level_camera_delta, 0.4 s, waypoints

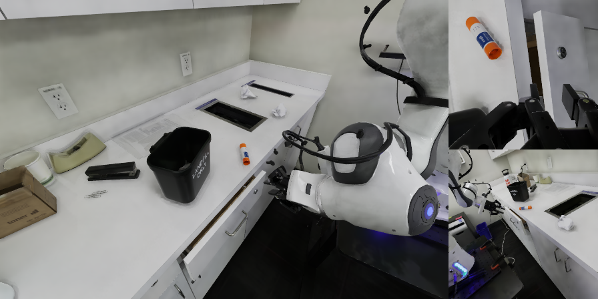R 142 451 351, -37 67 64, 43 74 -52, 32. Camera 487, 0 65 76, 100 0 0

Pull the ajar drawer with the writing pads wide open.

R433642440513489499501
